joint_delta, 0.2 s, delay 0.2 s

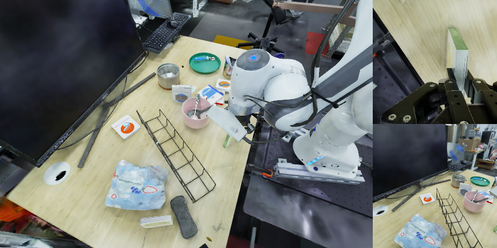R joints -9 -15 27 -168 2 150 130, 300 61 89, -6 -13 -99, 90 -44 0, 16. Camera 320 497 684, 23 -53 -82, -92 -39 0

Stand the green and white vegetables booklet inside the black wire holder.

R541437486527526406446484
